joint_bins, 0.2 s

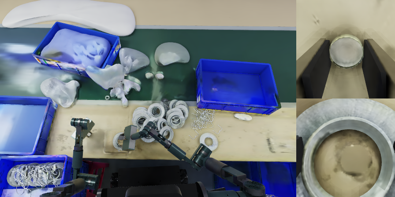R joints -63 107 43 -70 28 70 -34, 365 183 38, 7 57 -82, 99 -12 0, 68. L joints -99 -93 99 -108 2 117 -63, 426 415 18, 1 0 -100, 81 -58 1, 25. Camera 77 13 1282, 43 -2 -90, -5 -100 0

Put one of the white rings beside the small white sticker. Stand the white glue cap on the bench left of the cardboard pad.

129 128 129 129 129 128 127 203 128 129 129 128 127 128 127 66
